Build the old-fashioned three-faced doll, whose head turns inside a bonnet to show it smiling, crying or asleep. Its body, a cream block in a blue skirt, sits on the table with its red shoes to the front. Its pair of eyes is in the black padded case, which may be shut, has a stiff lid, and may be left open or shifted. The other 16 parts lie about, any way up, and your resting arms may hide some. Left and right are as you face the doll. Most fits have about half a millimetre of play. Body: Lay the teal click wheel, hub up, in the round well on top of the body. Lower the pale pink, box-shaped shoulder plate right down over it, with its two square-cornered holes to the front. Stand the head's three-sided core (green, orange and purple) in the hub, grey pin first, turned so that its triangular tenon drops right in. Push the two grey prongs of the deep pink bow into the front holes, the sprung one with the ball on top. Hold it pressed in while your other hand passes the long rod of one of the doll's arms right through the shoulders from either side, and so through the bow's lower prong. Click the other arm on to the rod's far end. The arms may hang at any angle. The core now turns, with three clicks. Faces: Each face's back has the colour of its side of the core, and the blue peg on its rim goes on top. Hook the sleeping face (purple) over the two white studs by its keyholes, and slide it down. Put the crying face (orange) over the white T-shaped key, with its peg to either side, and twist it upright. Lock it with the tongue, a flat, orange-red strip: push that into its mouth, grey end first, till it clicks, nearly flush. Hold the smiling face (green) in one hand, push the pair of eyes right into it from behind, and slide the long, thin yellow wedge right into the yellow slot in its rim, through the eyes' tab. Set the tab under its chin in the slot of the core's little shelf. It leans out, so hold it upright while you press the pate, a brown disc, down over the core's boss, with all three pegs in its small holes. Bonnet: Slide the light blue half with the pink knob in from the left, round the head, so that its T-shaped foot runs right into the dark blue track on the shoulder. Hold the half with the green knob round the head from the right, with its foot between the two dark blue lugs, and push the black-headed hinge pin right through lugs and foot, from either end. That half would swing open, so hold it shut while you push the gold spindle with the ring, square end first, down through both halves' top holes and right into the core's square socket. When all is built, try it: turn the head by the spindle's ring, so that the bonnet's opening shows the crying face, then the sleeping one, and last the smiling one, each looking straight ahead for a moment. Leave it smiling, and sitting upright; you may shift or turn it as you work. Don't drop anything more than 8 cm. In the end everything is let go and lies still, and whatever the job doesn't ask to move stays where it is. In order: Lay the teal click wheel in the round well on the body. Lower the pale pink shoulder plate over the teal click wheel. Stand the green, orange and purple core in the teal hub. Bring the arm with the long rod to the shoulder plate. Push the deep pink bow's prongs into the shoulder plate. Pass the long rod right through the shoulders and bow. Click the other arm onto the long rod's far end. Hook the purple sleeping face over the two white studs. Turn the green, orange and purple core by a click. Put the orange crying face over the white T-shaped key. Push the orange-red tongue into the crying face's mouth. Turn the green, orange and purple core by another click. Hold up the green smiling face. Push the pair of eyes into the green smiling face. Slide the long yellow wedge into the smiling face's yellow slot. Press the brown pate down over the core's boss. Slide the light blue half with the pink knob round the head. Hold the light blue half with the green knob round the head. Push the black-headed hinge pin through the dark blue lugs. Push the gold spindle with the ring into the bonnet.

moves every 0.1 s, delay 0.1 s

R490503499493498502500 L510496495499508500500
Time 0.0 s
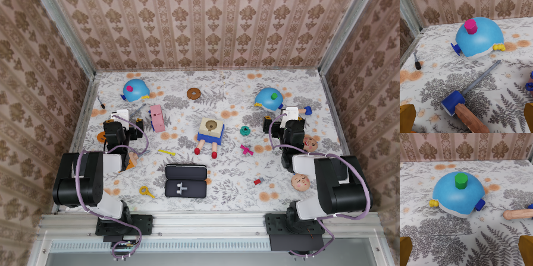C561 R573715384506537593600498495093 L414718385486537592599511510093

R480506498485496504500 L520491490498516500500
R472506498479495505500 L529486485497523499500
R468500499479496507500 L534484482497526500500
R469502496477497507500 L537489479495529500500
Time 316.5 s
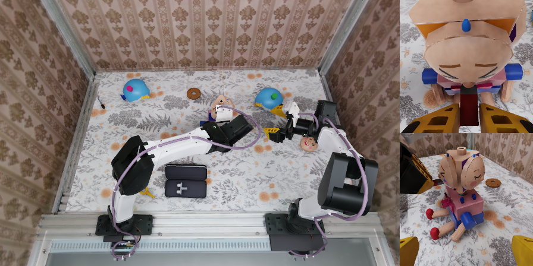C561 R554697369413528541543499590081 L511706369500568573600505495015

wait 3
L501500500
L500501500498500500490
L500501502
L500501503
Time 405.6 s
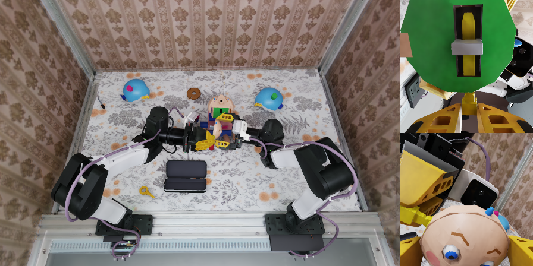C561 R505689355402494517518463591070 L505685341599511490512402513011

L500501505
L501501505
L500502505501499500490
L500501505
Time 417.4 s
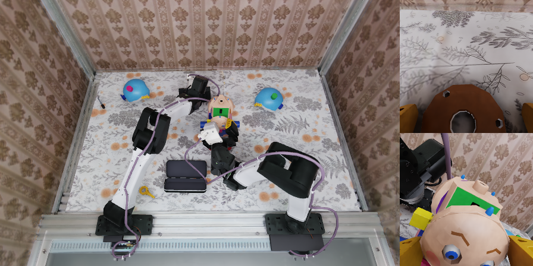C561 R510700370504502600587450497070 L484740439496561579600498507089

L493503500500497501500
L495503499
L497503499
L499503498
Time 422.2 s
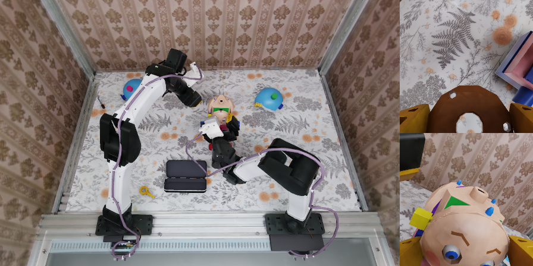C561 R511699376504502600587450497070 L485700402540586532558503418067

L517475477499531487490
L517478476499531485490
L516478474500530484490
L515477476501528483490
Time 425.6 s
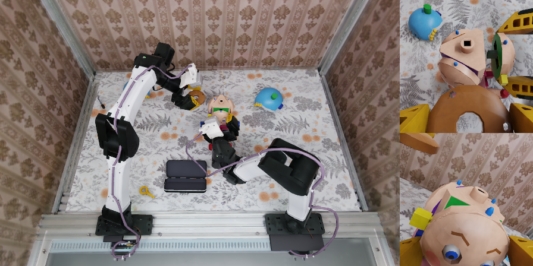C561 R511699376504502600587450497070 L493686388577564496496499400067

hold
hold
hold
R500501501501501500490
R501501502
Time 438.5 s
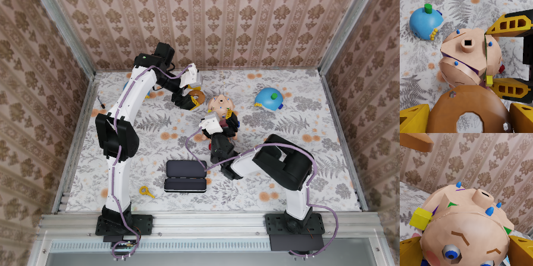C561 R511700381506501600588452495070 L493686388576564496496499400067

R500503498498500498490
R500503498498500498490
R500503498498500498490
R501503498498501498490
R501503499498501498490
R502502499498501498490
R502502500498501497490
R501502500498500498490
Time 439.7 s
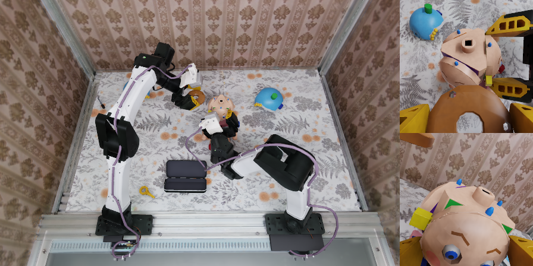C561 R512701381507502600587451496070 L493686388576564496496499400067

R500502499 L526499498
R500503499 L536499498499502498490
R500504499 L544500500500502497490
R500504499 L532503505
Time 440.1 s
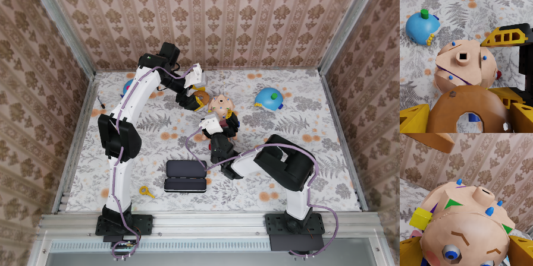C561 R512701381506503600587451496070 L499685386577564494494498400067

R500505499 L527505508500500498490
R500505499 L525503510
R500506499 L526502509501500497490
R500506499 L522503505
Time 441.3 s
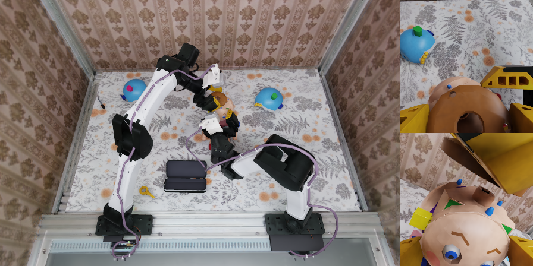C561 R512701381506502600587451495070 L512685385578561491493495400067

R500505500 L514505507503500500490
R500505500 L510505507
R500504500 L507506507
R500504500 L506506508
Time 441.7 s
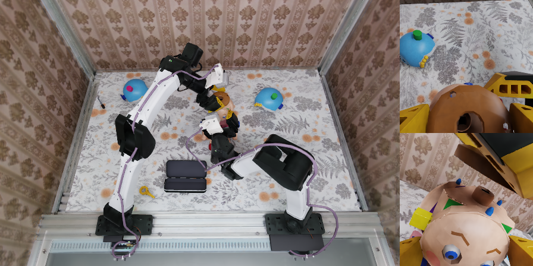C561 R512701381506502600588452495070 L515685385579561491492496400067

R500504500 L506506508
R500504500 L506505506
R500504500 L505503504
R500504500 L503499502
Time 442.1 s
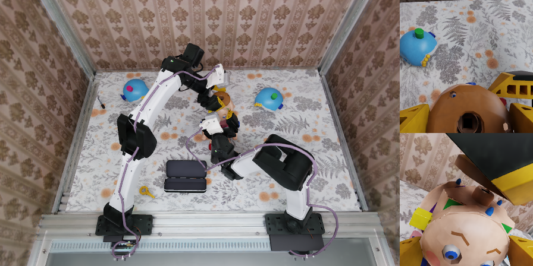C561 R512701381506502600588452495070 L516687387578562492493496400067

R500504500 L501498501
R500504500
R500504500
R500503500
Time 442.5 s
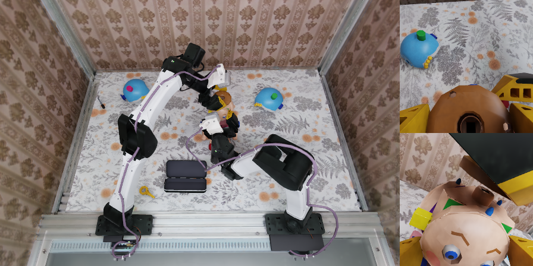C561 R512701381507502600588452495070 L517687387579561493493498400067

R500502500
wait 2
L499502500
L499503500
L499504500
L498506500
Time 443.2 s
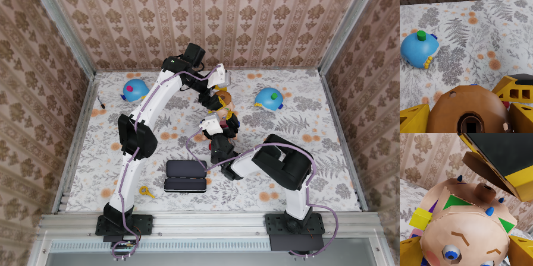C561 R512702381507502600587452495070 L517687387579561493493498400067

L498505500500499500490
L498503501
L498500501
L498501501
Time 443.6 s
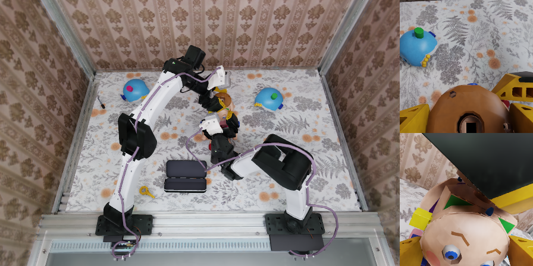C561 R512702381507502600587452495070 L517689387579561492493497400067

L498502501
L498503501
L498505501
L498506501
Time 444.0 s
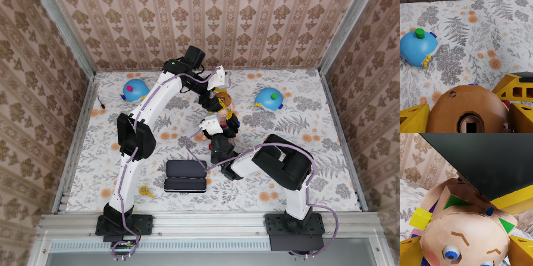C561 R512702381507502600587452495070 L517689387579561493493498400067

L498508501
L498510501
L498512501
L497513501
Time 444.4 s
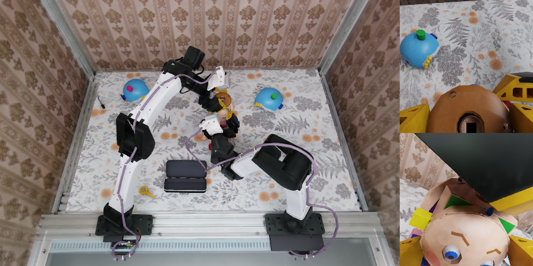C561 R512702381507502600587451495070 L517689387580560494493499400067

L497513501
L497513501
L497514501499499503490
L497514501499499503490
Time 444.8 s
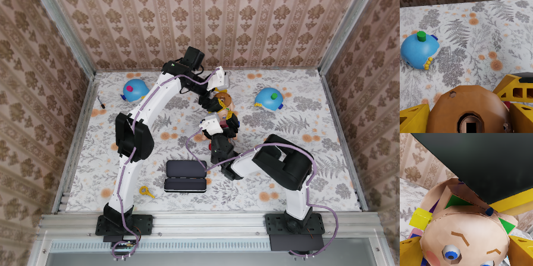C561 R512702381507502600587451495070 L517689387580559494493500400067

L497513501498499503490
L497513501498499503490
L497513501498499503490
L498513501498499503490
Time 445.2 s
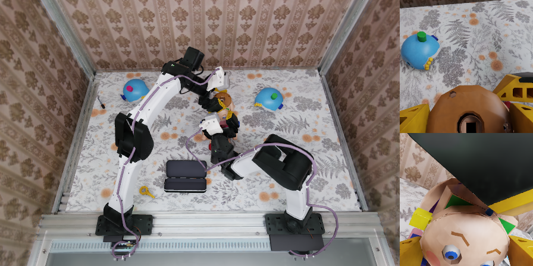C561 R512702381507502600587451495070 L517689387580559494493500400067

L498512502498499503490
L499506502
L500503502
L500502502
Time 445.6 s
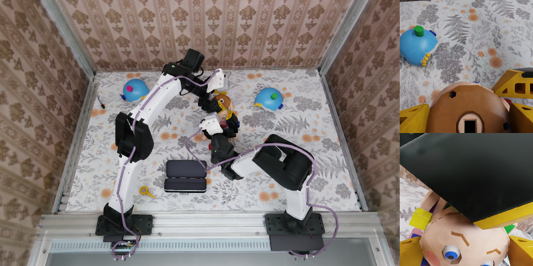C561 R512702381507502600587451495070 L517692387579560493493498400067

L500502502
L500502502
L499502502
L499502502
L499502501
L500502501
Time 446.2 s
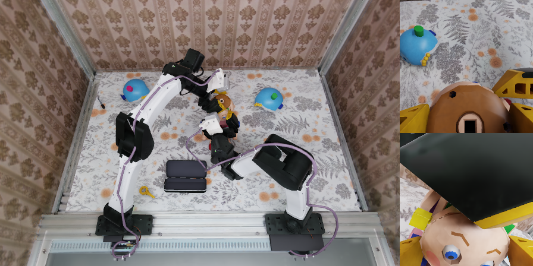C561 R512702381507502600587451495070 L517692387579561493493498400067

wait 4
L500503500
R500501500500501500490 L501504500500500501490
R500501500500501500514 L501505500500500502490
R500501500500501500512 L500506500
R500500500500501500511 L500506500
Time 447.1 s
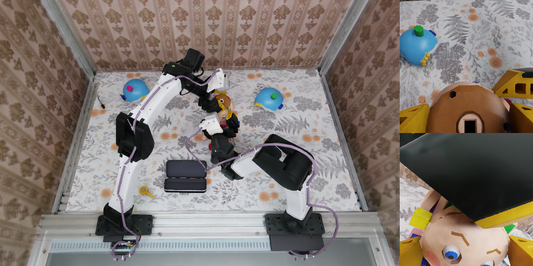C561 R512703381507504600586449496075 L517692387579561493493498400067

R499492500503501505500 L500506500
R498489494505500506500 L500503500
R497489487505500506500 L500501500
R497489476504500506500 L500501500500500503514
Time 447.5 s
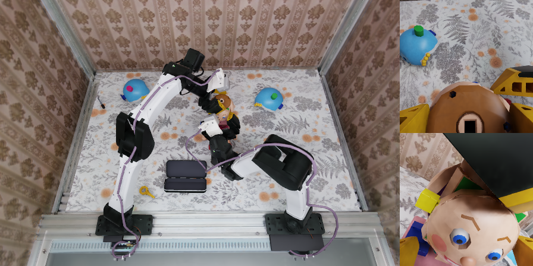C561 R512705380508506600584446497081 L517692387579561493493498400067

R496488468504500506500 L500501500500500502512
R496484463504499506500 L500501500501500502511
R502477464505501508500 L499500496
R515470479503499505500 L492496498
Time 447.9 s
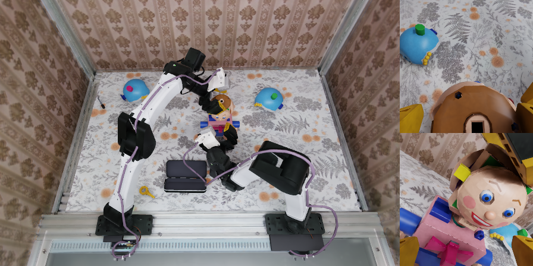C561 R509710370504509600581442502081 L517692388579561493494498400079

R523468492500495501500 L486492499
R527471502496491496500 L476487500
R525478506492487493500 L469482499
R520486506489484490500 L459480501501500501500
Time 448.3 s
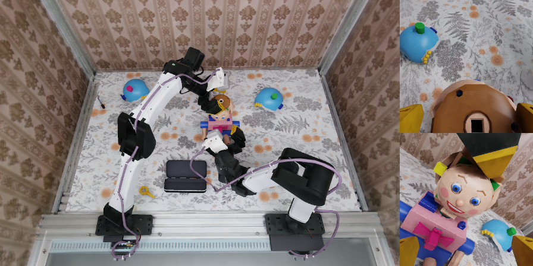C561 R516704364499511599579439507081 L515692388578563493494497400079

R517492504486481489500 L455476501503500501500
R514496503486480490500 L452479506509499503500
R512498501486481492500 L453480508514499504500
R509499499487482493500 L459480503515501505500
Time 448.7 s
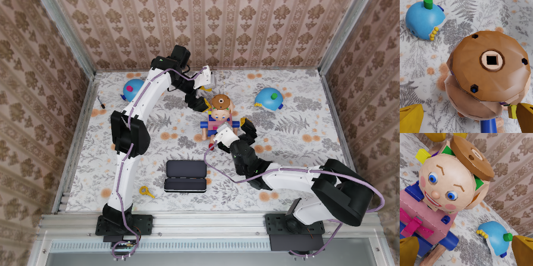C561 R524701367488525596570434526081 L501696393573568497498497400079

R508497498487482496500 L462476502517502505500
R508490500488483499500 L462471505520502505500
R507483502490484502500 L462470506520502505500
R504476503492483504500 L461470510521501506500
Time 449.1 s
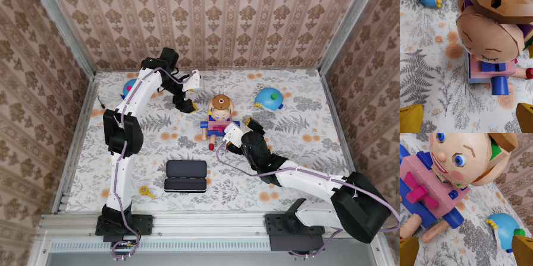C561 R530706366479544587560435547081 L488702396564577503500503400079

R503475503493483506500 L461472512522502507500
R503474502493483507500 L462473512521502507500
R503473502494483509500 L462473513521502508500
R503471502494482511500 L462473515521502509500
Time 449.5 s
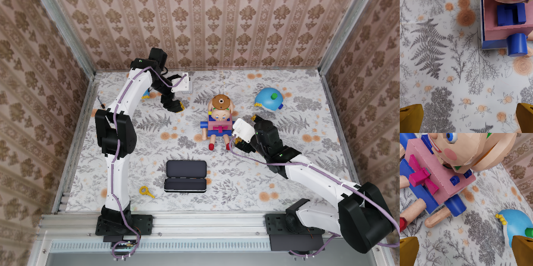C561 R535707367471557577556445562081 L474705401554583512500514401079

R504470502496483512500 L463473514520502509500
R503469501497483513500 L462473515520502510500
R502470501497483514500 L461473515519502511500
R502471501497483515500 L461472516519502511500
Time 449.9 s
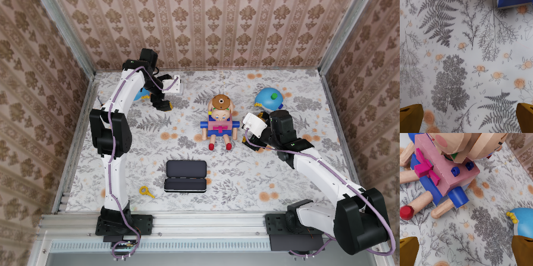C561 R541706367459563565554459574081 L461709406541589521498523403079

R503474503498484516500 L460472516518502512500
R503477502498484517500 L460474517517502512500
R503477501499485517500 L460474517517502513500
R503474502501486518500 L460477517515502514462
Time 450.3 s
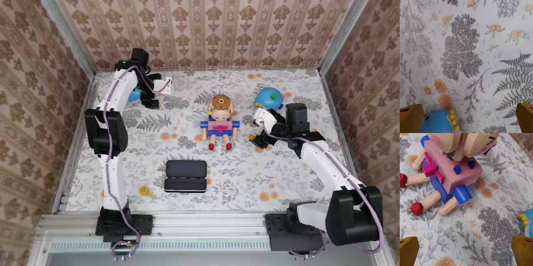C561 R545705367445564555552474582081 L448711411527592529495531405079

R503473503503487519500 L460480517514502514462
R504473503504487520500 L460483518513502514480
R505474503505488520500 L459486520511502515500
R506473503506489521500 L458491520509502516500
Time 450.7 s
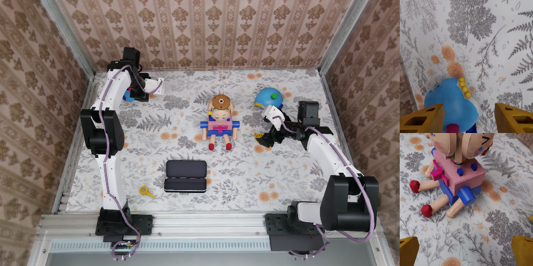C561 R548704367434558547550487586081 L436712416514592535490537407042

R506472503507491520500 L461493520508502515500
R503473503508492516500 L472487518508502511500
R502473503509493514500 L477481518509502509500
R502474504509494513500 L481477518510502508500
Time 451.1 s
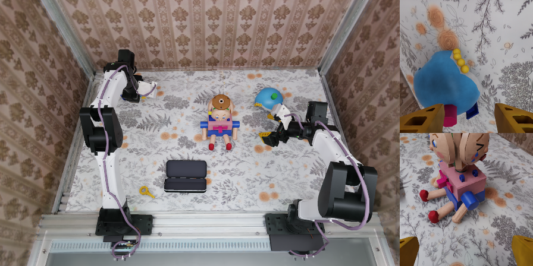C561 R551703367423547542548499588081 L423717419498594535485535407042

R504475505509495512500 L482477517509502507500
R505476506509496510500 L483480515508501506500
R504477506510496509500 L485479514508501505500
R504477506511496508500 L488479512507502504500
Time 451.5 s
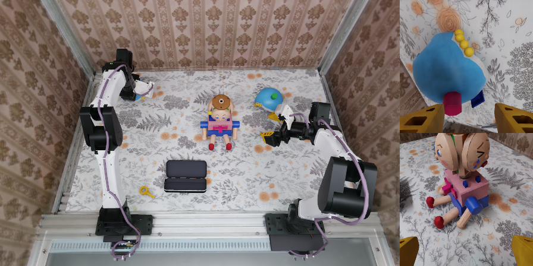C561 R552702367418540541546505589081 L417718422491592537482535408042

R505477507511496507500 L490478512507502503500
R505478507511497506500 L491477512508502503500
R505478507511497506500 L491478511507501503500
R505478507511497506500 L491479511507501502500
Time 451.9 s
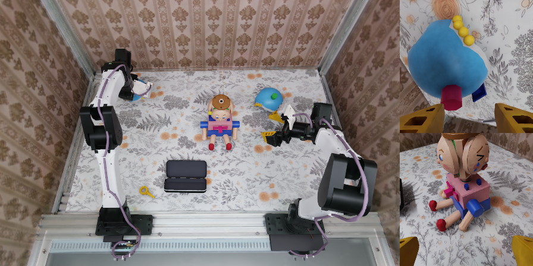C561 R553702367416536540545507589081 L414719423487592537480534408042

R504479507511497505500 L494479510507502501500
R504479507511498504500 L496478508507502500500
R503479507512498503500 L498476508507502500500
R504479507512498502500 L500476508507502499500
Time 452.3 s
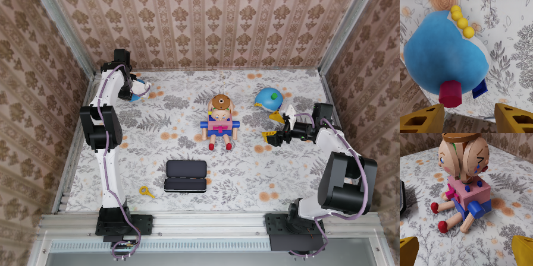C561 R553702367415534539545509589081 L412719424485591537480534408042

R503482506510498502500 L500476507507502499500
R502486504507498501500 L501476507507502499500
R500492502505499500500 L501477507506502499500
R500497500 L501478506506501499500
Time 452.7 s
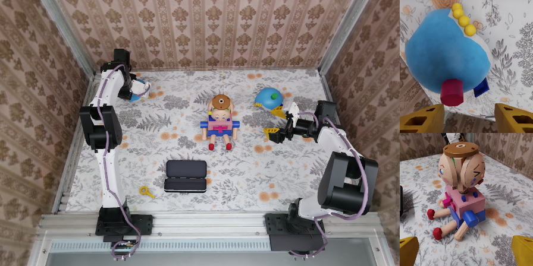C561 R554697369413529541543502590081 L412719425484591538479535409042

L502481504505501498500
L502487500503501499500
L502489499
L503490499
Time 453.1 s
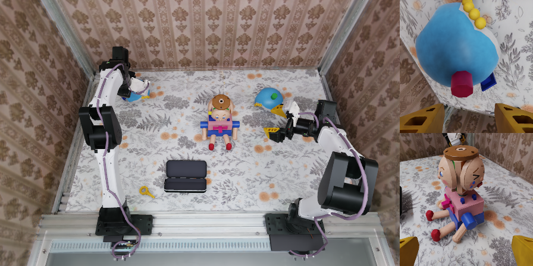C561 R554696369413528541543500590081 L411716426484590541478537410042

L503494499
L502501498
L502505498
L501506498
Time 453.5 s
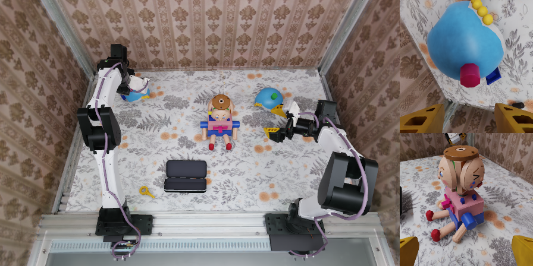C561 R554696369413528541543500590081 L412712426485588544478540411042

R500502499 L501506498
R500503499 L501506498
R500503499 L500505499
R500502499 L500503499
